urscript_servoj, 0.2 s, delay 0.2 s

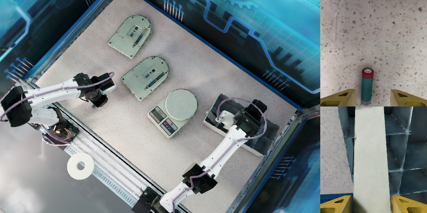R joints -4 129 132 -84 10 -99, 461 -370 159, 14 -18 -97, 99 9 12, 28. L joints -23 81 49 -57 -1 -15, 206 220 62, 4 2 -100, -14 -99 -2, 25. Camera 138 -195 1281, 17 13 -98, 62 -79 0
servoj([-0.0732, 2.2504, 2.3034, -1.4736, 0.1804, -1.7346]) # right
rq_move(177) # right
servoj([-0.4034, 1.4085, 0.8583, -0.9939, -0.0151, -0.2638]) # left
rq_move(185) # left

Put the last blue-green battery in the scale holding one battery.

servoj([-0.0889, 2.1867, 2.3299, -1.5015, 0.1441, -1.7666]) # right
rq_move(189) # right
servoj([-0.3746, 1.3255, 0.7862, -1.0279, 0.0046, -0.1567]) # left
rq_move(184) # left
